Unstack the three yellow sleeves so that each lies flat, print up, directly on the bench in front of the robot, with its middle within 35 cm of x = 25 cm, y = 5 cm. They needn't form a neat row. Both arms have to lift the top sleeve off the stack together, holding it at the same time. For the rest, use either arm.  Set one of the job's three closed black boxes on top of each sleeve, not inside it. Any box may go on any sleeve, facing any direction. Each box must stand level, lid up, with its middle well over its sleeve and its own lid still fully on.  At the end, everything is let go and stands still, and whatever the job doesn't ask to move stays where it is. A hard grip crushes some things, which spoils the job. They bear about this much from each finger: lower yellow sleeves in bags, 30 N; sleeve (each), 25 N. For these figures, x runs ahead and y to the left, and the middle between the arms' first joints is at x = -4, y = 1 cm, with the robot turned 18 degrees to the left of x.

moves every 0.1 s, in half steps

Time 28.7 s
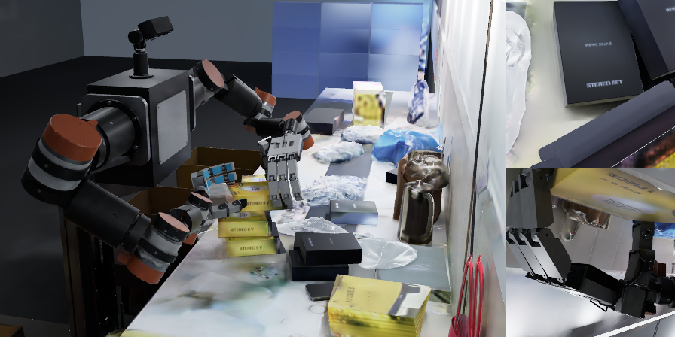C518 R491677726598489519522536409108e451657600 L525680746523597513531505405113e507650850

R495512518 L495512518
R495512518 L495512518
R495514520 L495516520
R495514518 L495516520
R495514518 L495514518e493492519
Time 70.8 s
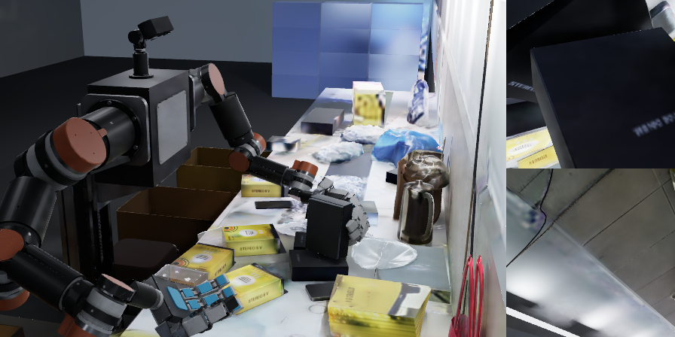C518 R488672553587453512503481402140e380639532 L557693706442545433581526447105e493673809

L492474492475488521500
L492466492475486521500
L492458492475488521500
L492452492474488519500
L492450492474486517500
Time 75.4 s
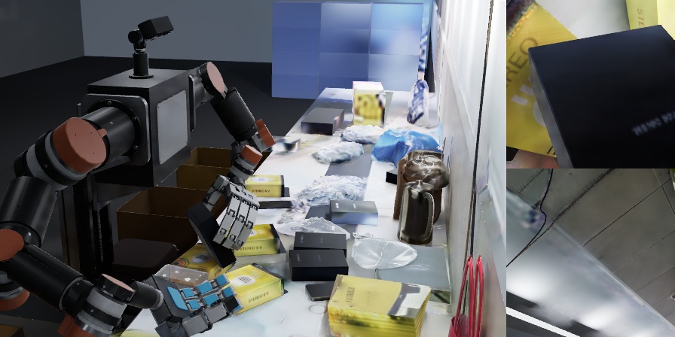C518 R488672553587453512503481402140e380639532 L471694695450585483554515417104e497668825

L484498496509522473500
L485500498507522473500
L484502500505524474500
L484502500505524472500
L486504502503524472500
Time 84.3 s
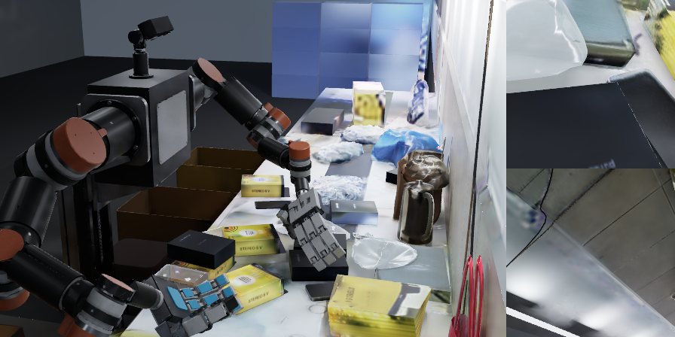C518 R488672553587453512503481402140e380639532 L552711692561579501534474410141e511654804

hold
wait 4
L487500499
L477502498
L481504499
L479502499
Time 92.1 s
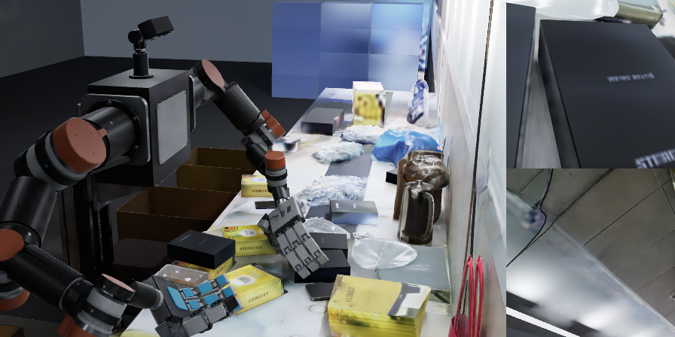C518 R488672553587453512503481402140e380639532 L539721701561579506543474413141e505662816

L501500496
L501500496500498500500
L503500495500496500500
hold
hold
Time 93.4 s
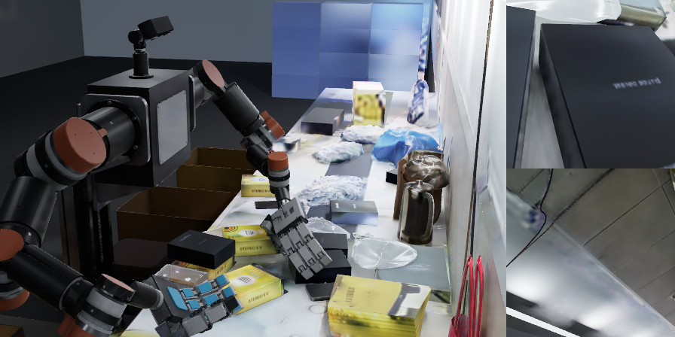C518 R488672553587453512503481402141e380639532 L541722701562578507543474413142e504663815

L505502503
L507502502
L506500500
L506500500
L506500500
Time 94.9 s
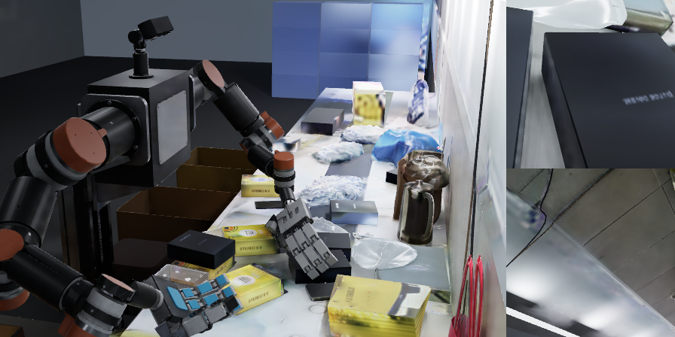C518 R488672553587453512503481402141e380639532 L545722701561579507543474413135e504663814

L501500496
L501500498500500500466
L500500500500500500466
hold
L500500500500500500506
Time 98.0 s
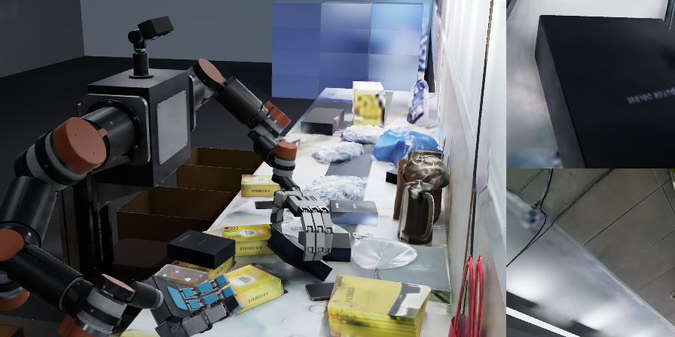C518 R488672553587453512503481402141e380639532 L532707694486599493574505433105e511655816

L516488504487486528500
L522490506486486526500
L516496506492490515500
L516498506492492515500
L522496511489490522500
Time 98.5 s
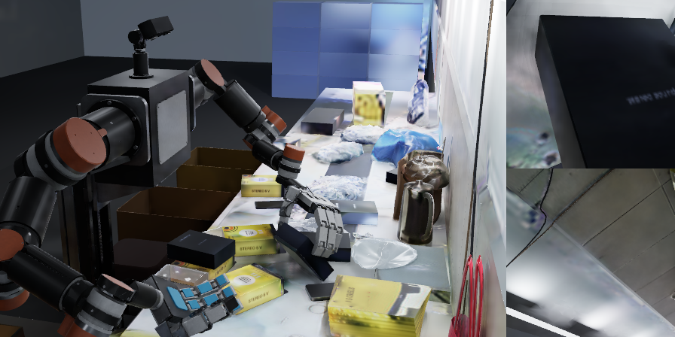C518 R488672553587453512503481402141e380639532 L537704696465591478579516441105e507660818

L517498510492492517500
L517500510490494517500
L523500515487492522500
L520502513490494517500
L520502513490494515500
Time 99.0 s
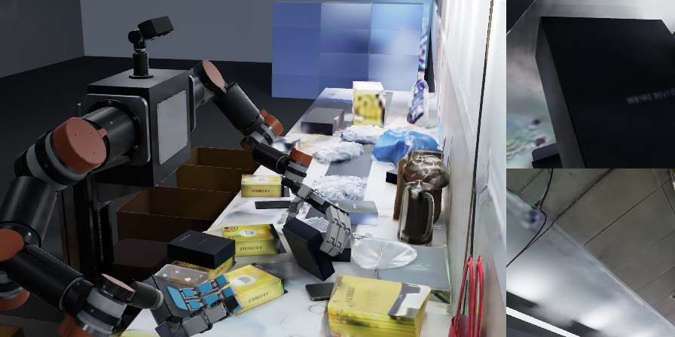C518 R488672553587453512503481402141e380639532 L542703698451580466579524443105e505663818

L523502515487494520500
L518504514488496518500
L519502516488494518500
L521500517483494523500
L513500511488496516500
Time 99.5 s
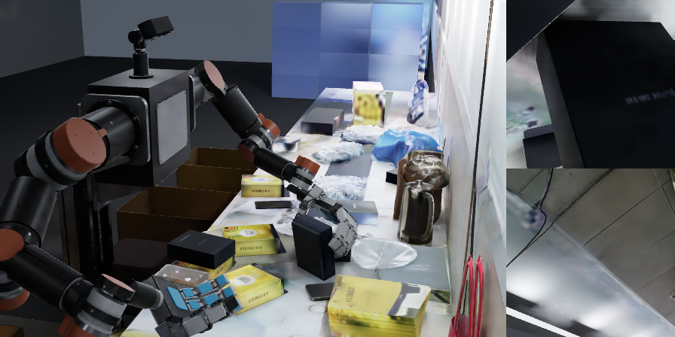C518 R488672553587453512503481402141e380639532 L547703702439564453576531443105e502666816

L502496501488494518500
L495492495482490526500
L492488494478490527500
L491484496478490525500
L493474496478488525500
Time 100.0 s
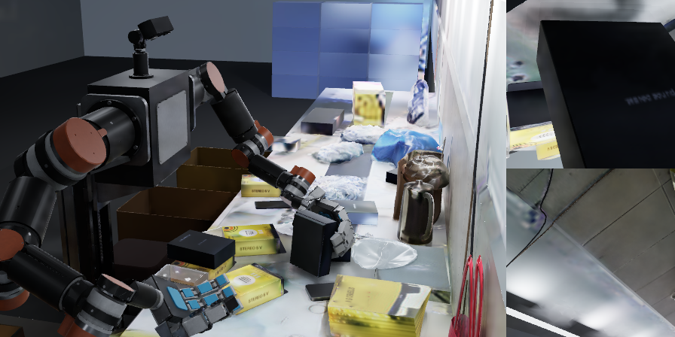C518 R488672553587453512503481402141e380639532 L546700702432542439574537443105e497670814

L492464494478490525500
L492456494478490525500
L492450494478490525500
L490448494477492523500
L492448494477492521500
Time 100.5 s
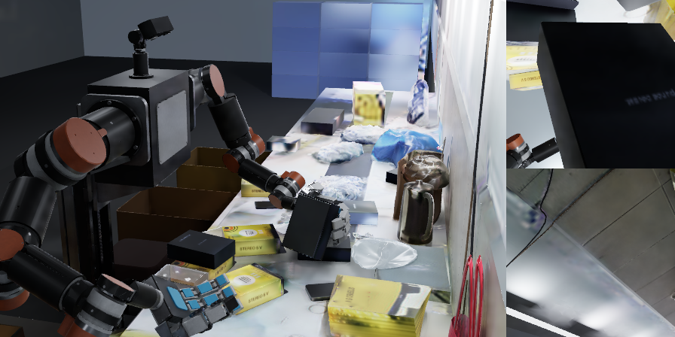C518 R488672553587453512503481402141e380639532 L544685700433507426569541441106e489675814

L494448493478490518500
L494446493478490518500
L509454471487510512500
L526462450497528503500
L521474470501516498500
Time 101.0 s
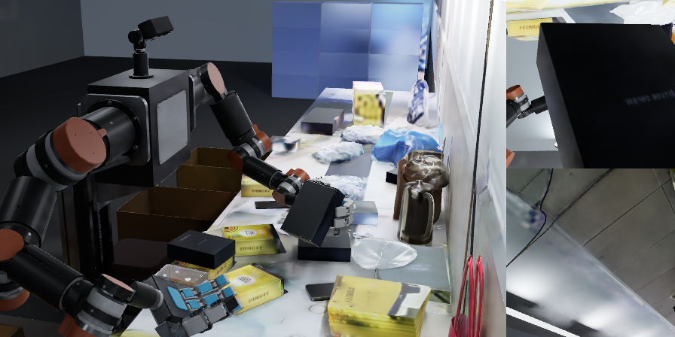C518 R488672553587453512503481402141e380639532 L546673693429490431560541432105e494672809

L506490492
hold
hold
hold
L494502491501502498500e502498493
L480506470505508488500e506492476
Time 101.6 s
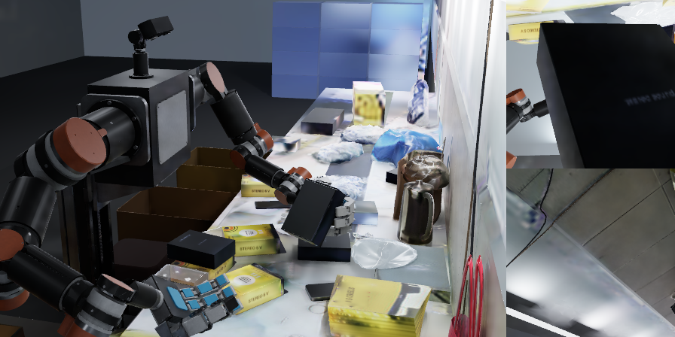C518 R488672553587453512503481402141e380639532 L545673690427494432560541431105e496670807

L460510444511514478500e511484456
L440516425516520473500e514476443
L422520417519526470500e513468432
L412522418520528468500e510464429
L410526429518530468500e506460430
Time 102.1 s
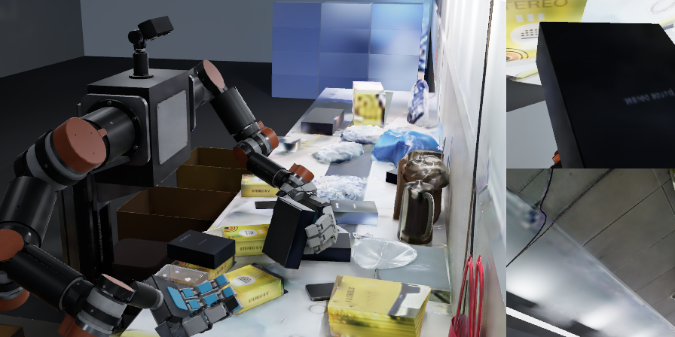C518 R488672553587453512503481402141e380639532 L525680670416527453554537425105e498663791

L417524444517530471500e504462437
L434518462513524478500e500468454
L459510480507514488500e501482475
L486502493503504495500e500494494
L498502499
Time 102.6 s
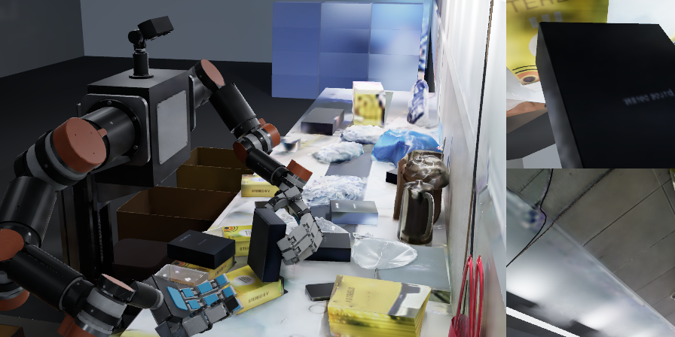C518 R488672553587453512503481402141e380639532 L513684663415542468548536420105e499657782

hold
hold
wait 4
L502512499503500489500
L504522499508498477500
L502516499507498481500
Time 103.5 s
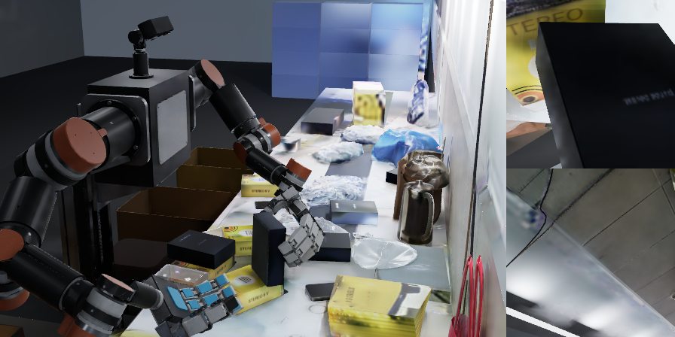C518 R488672553587453512503481402141e380639532 L513687663421552469553533422105e499657783

L502516501508500477500
L507514502510500468500
L491506498509506471500
L477500492509512473500
L483498492505508482500
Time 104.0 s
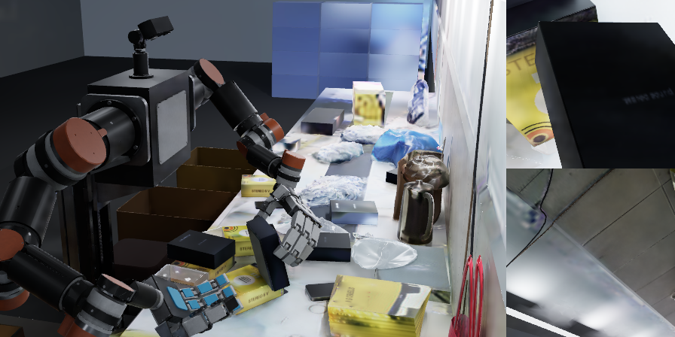C518 R488672553587453512503481402141e380639532 L511689662436573478557526422105e502655785

L482498495505510482500
L476500494507514473500
L484500496504508482500
L485500498504510482500
L477502498505516474500
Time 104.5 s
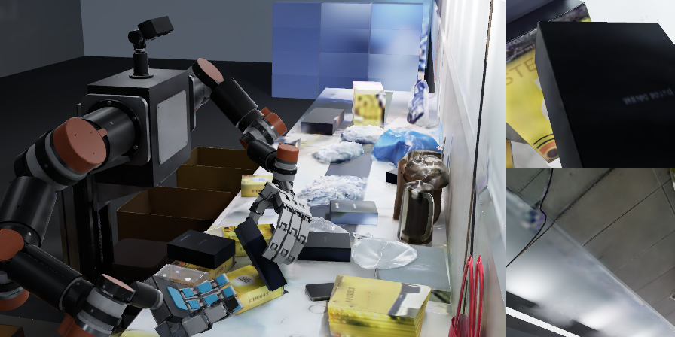C518 R488672553587453512503481402141e380639532 L506689661450586488552519417105e504651784

L475502499504518470500
L475504500504520470500
L476506504503520472500
L477506506500520471500
L479510508500518471500
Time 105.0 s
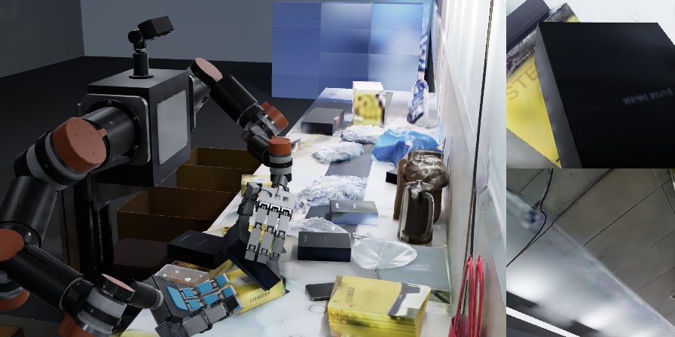C518 R488672553587453512503481402141e380639532 L499690662475597497539507408105e506647781

L479510508499518473500
L480512512499520471500
L481512513499520471500
L484514510497520472500
L488516509495518472500
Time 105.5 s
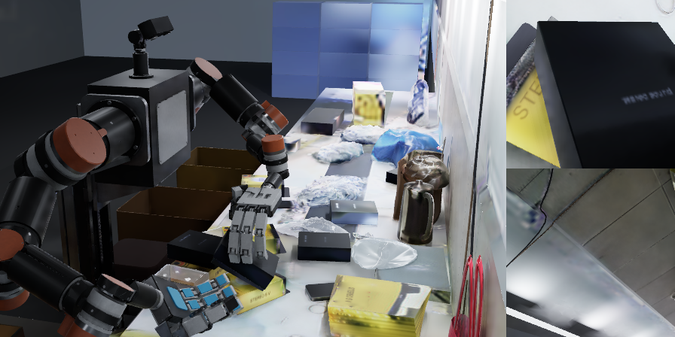C518 R488672553587453512503481402141e380639532 L494694665503600497521496402105e506646781

L490516509493518473500
L492520510493518473500
L494520508493516473500
L496522507490514472500
L496524507488514472500
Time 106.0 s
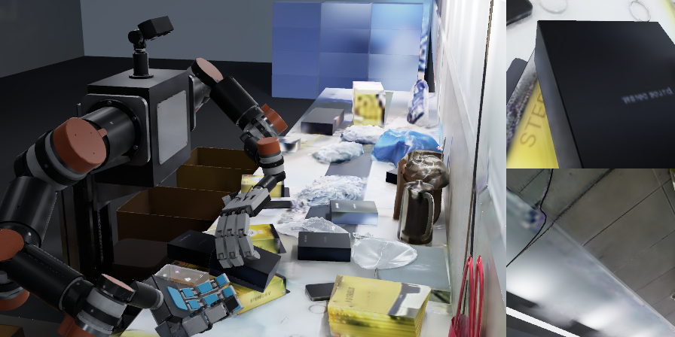C518 R488672553587453512503481402141e380639532 L493700667530594485502484401105e504650783

L496526507489514474500
L497516505494506487500
L497516505494504487500
L498524507489506476500
L496520507493506483500
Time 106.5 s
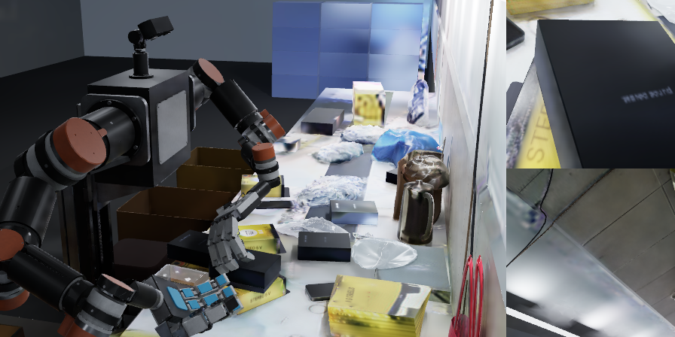C518 R488672553587453512503481402141e380639532 L493705669547585475491476403105e502654786

L497510505498502494500
L500504500
L499504504500500500538
L502502508500500500538
L501502504500500500521
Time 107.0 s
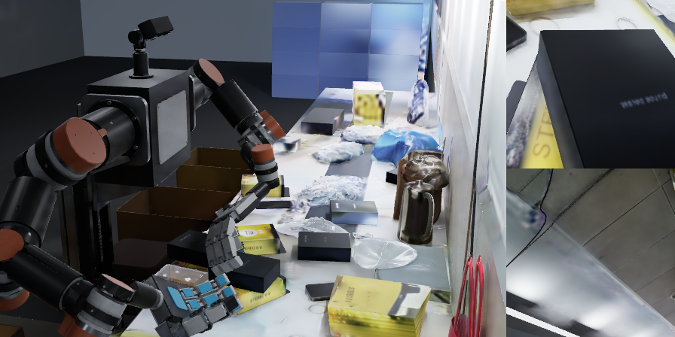C518 R488672553587453512503481402141e380639532 L493706670548584474490476403133e502655787

L500500500500500500511
L500500500500500500505
hold
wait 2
L500488500
L500476500
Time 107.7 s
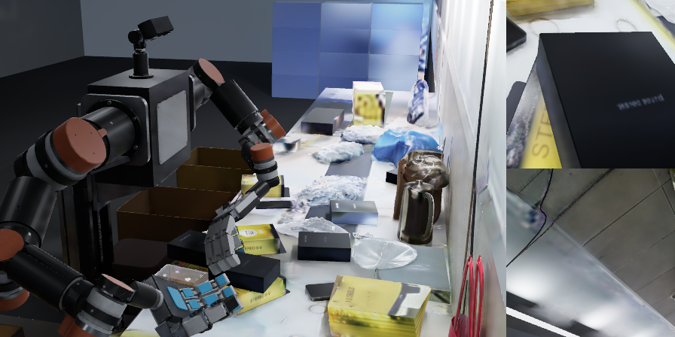C518 R488672553587453512503481402141e380639532 L492704670547584474491476403139e503655788

L502460499
L502450499
L508448537488500501500
L514448575478500502500
L517454587478498502500
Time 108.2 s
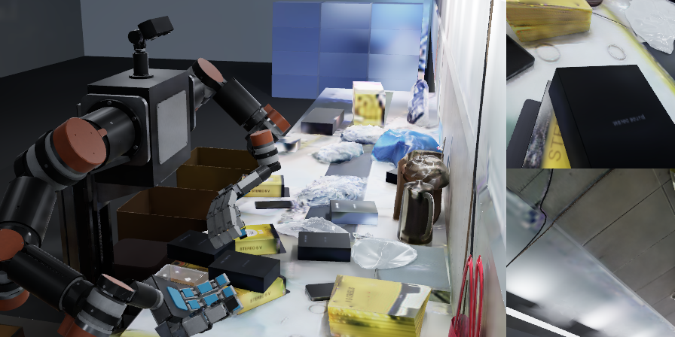C518 R488672553587453512503481402141e380639532 L494690680547581465491465407140e509655802

L517452587476498504500
L517454587476498504500
L517454587478498504500
L511476549488498503500
L505498509
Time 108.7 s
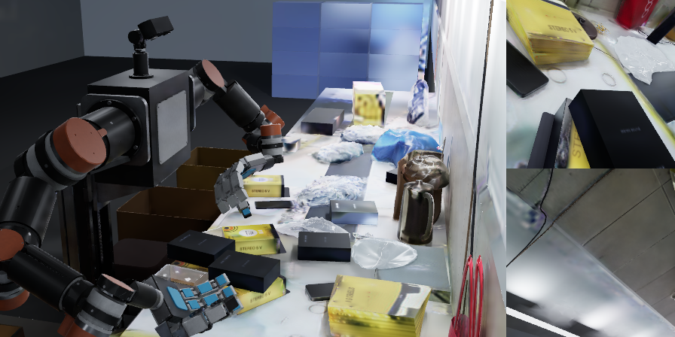C518 R488672553587453512503481402141e380639532 L497680698545575452493449414141e506660825

hold
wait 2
L577546533509488487500e505492526
L743636631532462458500e509472578
L682600606525470469500e506478561
L689588656531470469500e503470565
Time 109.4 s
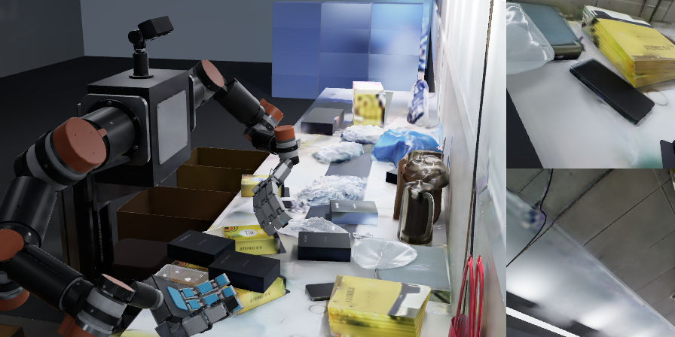C518 R488672553587453512503481402141e380639532 L535700720569568477502466406142e507656836

L653570631526476474500e501476551
L598538604517484485500e500482537
L564524570511492489500e500488523
L515504517
hold
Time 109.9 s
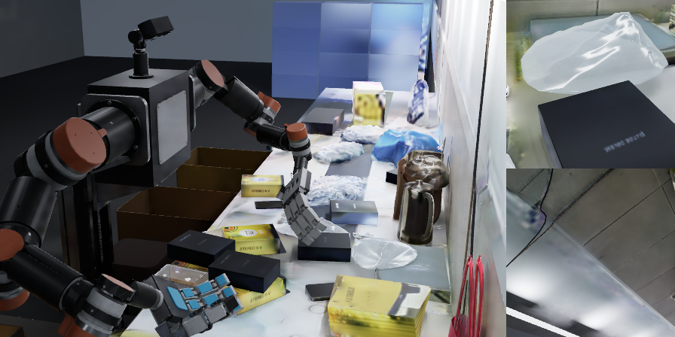C518 R488672553587453512503481402141e380639532 L555709739578562492508477403141e507653844

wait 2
L500510500
L500520500
L498520501
L498518499
L498516499
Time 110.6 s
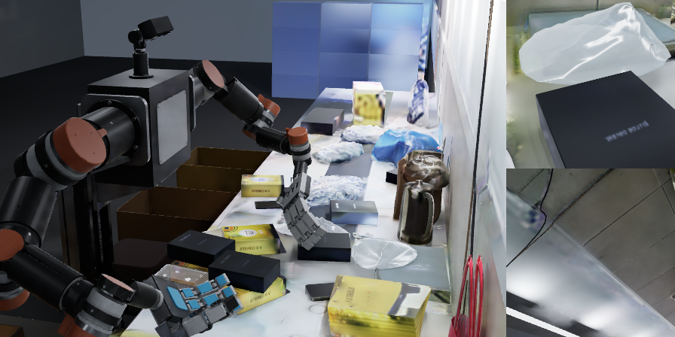C518 R488672553587453512503481402141e380639532 L555713739578561492508477403141e507655842

L498514501
L500512500
L500510500
L500510500
L500510500
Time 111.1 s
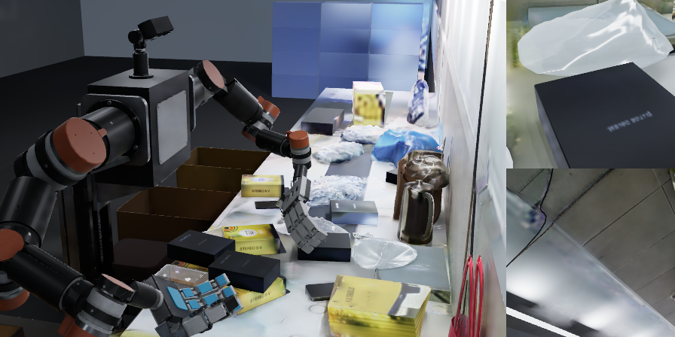C518 R488672553587453512503481402141e380639532 L555716739578562492508477403141e506656841

L500510500
L498508501
L498508501
L500506500
L499506498500500500493
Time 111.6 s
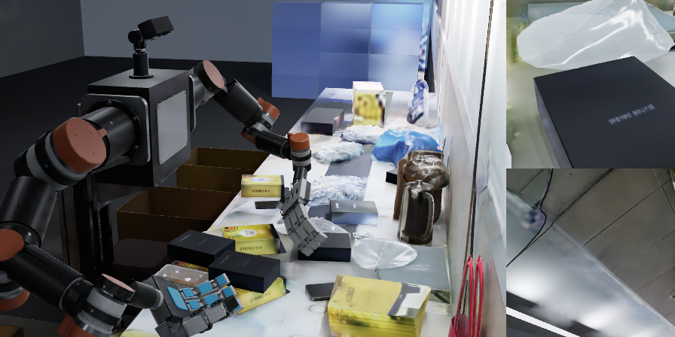C518 R488672553587453512503481402141e380639532 L555718739578562492508477403141e506657840

L499506498500500500493
L499504498
L499504498
L500506500
L500506500
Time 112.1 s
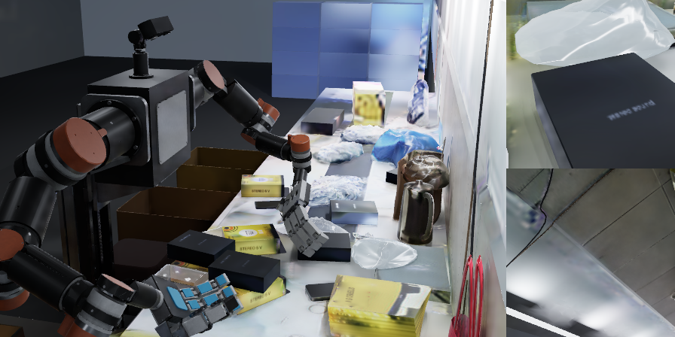C518 R488672553587453512503481402141e380639532 L555719739578562492508477403133e505658839

L499504498
L499504498
L499504498
L499504498
L500506500
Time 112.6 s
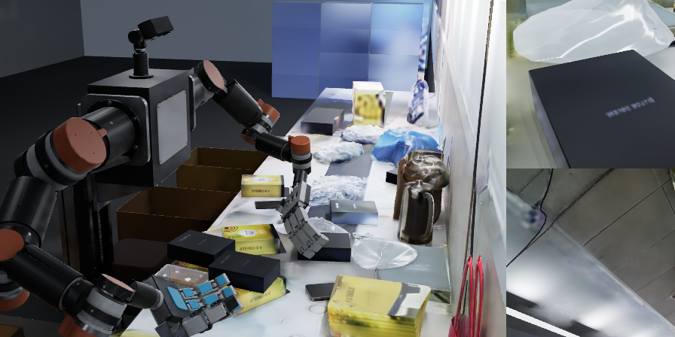C518 R488672553587453512503481402141e380639532 L555720738578562492508477403133e505658839

L500506500
hold
L498500501500500500467
L498500501500500500467
hold
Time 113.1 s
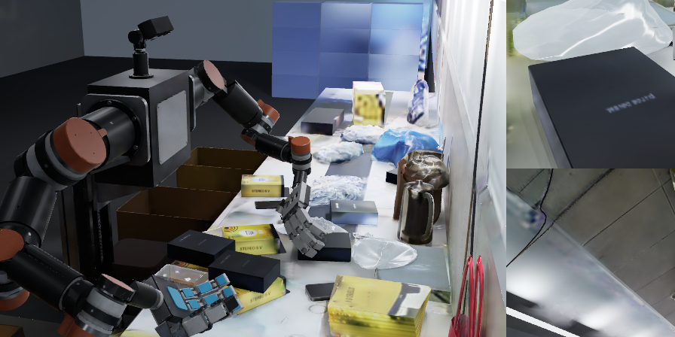C518 R488672553587453512503481402141e380639532 L554721738578561492508477403104e505658838

L500502500500500500506
hold
hold
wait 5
L495498489
L492498477
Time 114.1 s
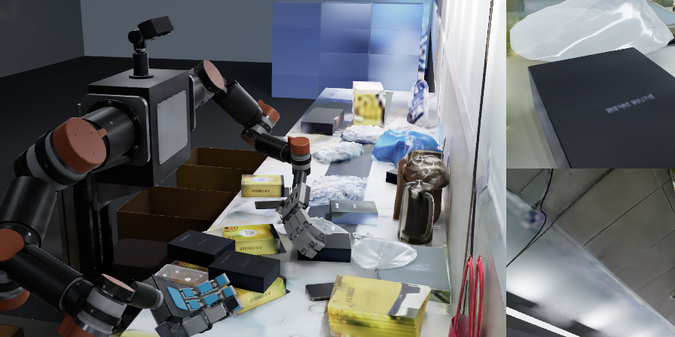C518 R488672553587453512503481402141e380639532 L554721737578562492509477403105e505659838

L491498473501500502500
L491498473
L496498485
L494498485
L492498477501500502500
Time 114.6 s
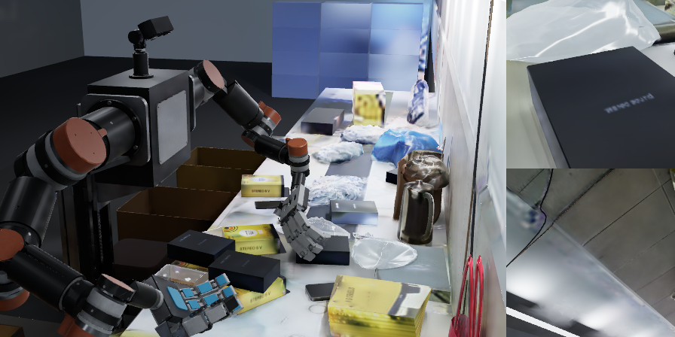C518 R488672553587453512503481402141e380639532 L552721731578563493509477403105e506659834

L491498473
L491498473501500502500
L494498485
L496496485
L494498477499498502500
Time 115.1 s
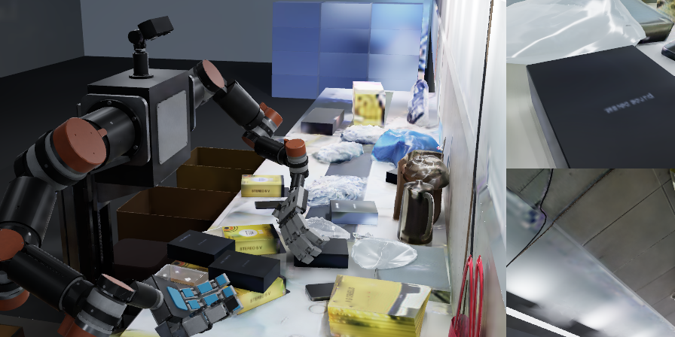C518 R488672553587453512503481402141e380639532 L550720725576564493510478403105e507659830

L491498473
L491498475
L493488483502496516500
L497482490502492531500
L499480490501492529505
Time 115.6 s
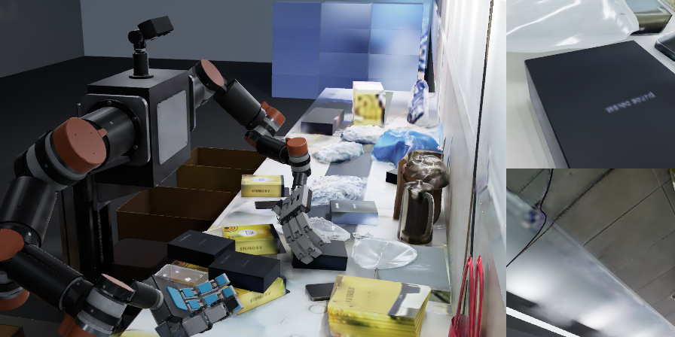C518 R488672553587453512503481402141e380639532 L548719721567574496516480403104e508658826

L494480491502490531500
L487478491500488531505
L483478490500486529505
L481478491499484527505
L479478491497482526505
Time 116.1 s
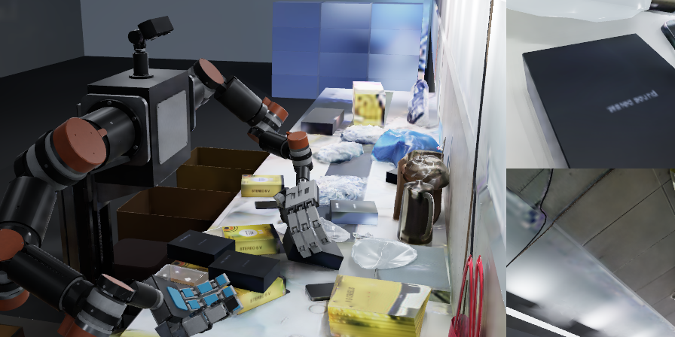C518 R488672553587453512503481402141e380639532 L543712718539592504536489407104e512654826

L479480491497480526500
L479482493497480526505
L484484496494482524505
L487486497494482524500
L493486498492480525500
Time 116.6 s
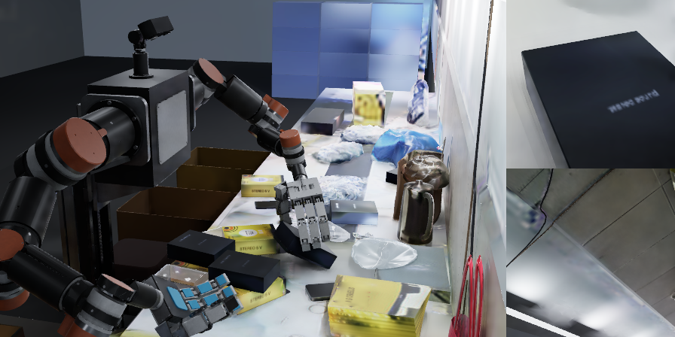C518 R488672553587453512503481402141e380639532 L539708716515599505554496416104e512652830

L500486500492480525500
L509488502490482525500
L518488504490482523500
L522492504488480526500
L525494508488482524500
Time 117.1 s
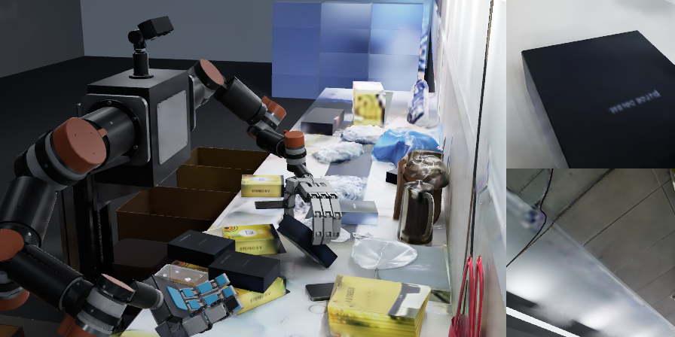C518 R488672553587453512503481402141e380639532 L542704716490599495569503427105e510654832

L516496506493490514500
L514498507492492515500
L522496511487488522500
L515498508492490515500
L515500510492492515500
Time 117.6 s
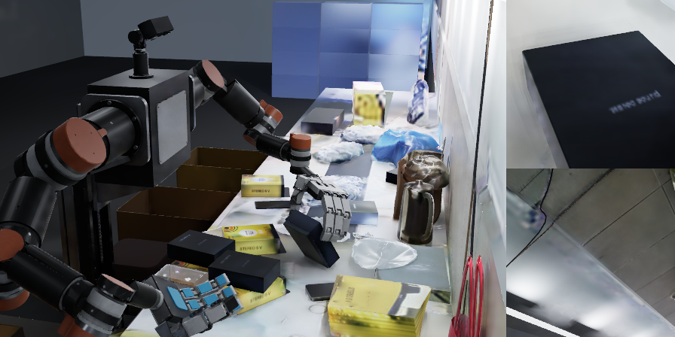C518 R488672553587453512503481402141e380639532 L547703718475596485575509434104e507658833

L523500515487492520500
L518502512490492515500
L518502512490492515500
L521502515487494520500
L518502514488494516500
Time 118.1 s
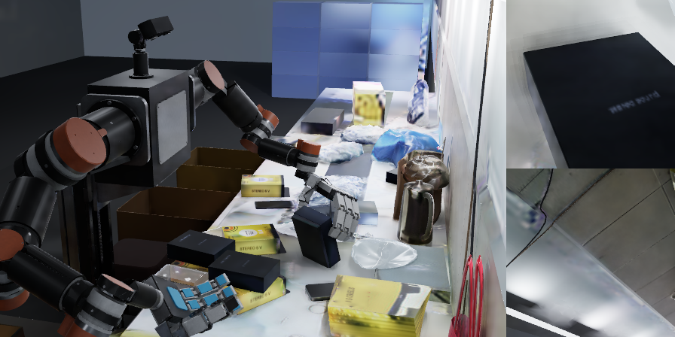C518 R488672553587453512503481402141e380639532 L553703722458586470577516438104e504662830

L513502511486492518500
L509500510482490526500
L501496504480488524500
L495492497481486522500
L491488496480486524500
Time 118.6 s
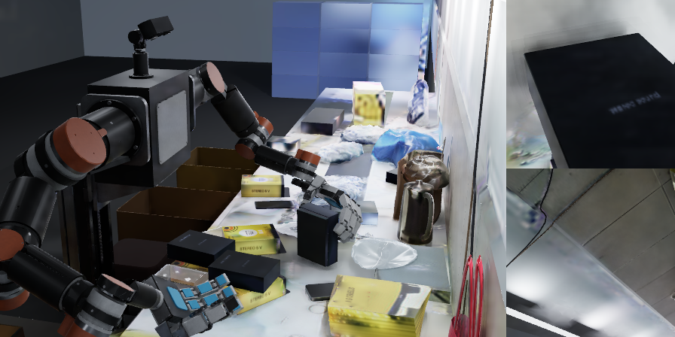C518 R488672553587453512503481402141e380639532 L553701723446568451579522443105e499668829

L491486496480486524505
L490476494479486522500
L490464494477486521500
L490460494477486521500
L490456494477486521505
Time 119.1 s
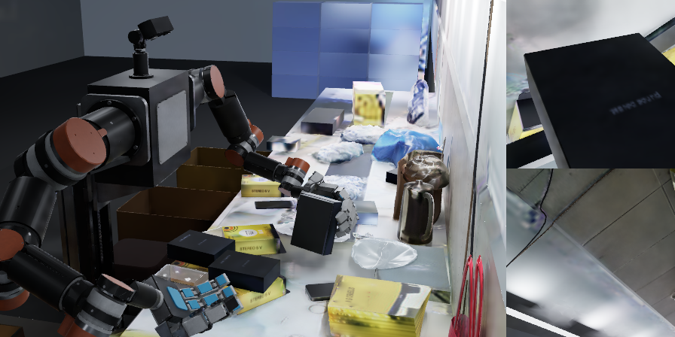C518 R488672553587453512503481402141e380639532 L551692722442542430582527449105e489675830

L492452492476488519505
L492450492476488517505
L492448494476486517505
L492450492476486517505
L494470500486508510505
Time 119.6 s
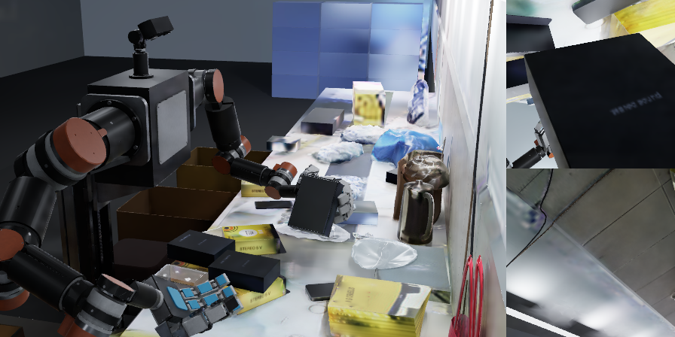C518 R488672553587453512503481402141e380639532 L549679720444516418582529450105e480680827

L494488510497530503505
L499490513501534498505
L499492513501534498505
L499492513501534498506
L501490510501534498506
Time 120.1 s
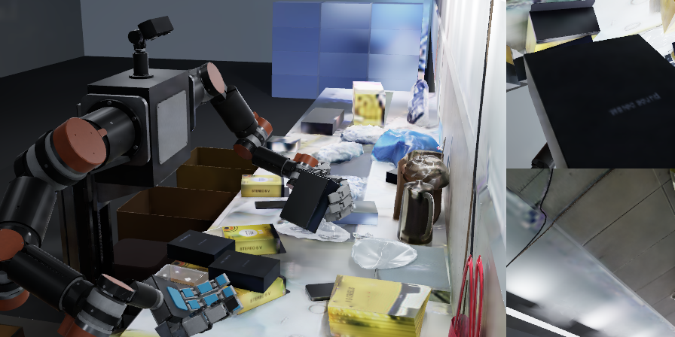C518 R488672553587453512503481402141e380639532 L548677723420515441560529426104e500667829

L501488510501532498505
L501488510502532499500
L503492503500518500505
L505494497499502498505
L500500500500500500505
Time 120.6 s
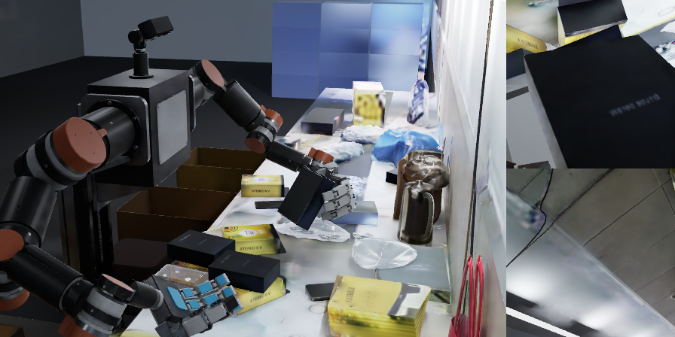C518 R488672553587453512503481402141e380639532 L548675725412516456547530417105e510658820

L500500500500500500505
L500500500500500500505
L500498500500500500506
L485502500500506494506e503496503
L445512504507520479505e512482505
L412520518511534464505e521468515
L397532540511544456505e526458514
